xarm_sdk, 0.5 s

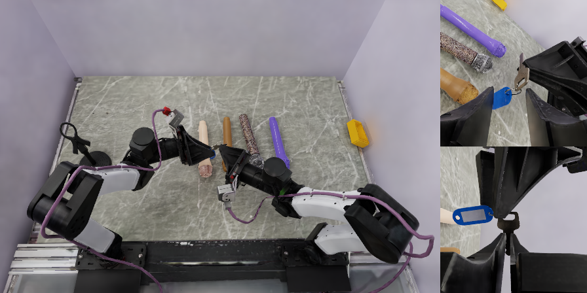R 262 -24 200, 49 87 -7, 8 3 100, 6. L 273 17 187, 32 -95 -2, -76 -27 59, 37. Camera -181 9 964, 51 -3 -86, -2 -100 3
right.set_servo_cartesian([261.9, -24.0, 200.3, 94.0, -3.3, 150.5])
right.set_gripper_position(61)
left.set_servo_cartesian([273.3, 16.9, 186.7, 92.2, -53.7, 16.7])
left.set_gripper_position(360)

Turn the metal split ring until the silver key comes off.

right.set_servo_cartesian([261.9, -24.0, 200.4, 94.0, -3.3, 150.6])
right.set_gripper_position(0)
left.set_servo_cartesian([272.2, 14.6, 187.7, 92.9, -69.5, 16.3])
left.set_gripper_position(362)
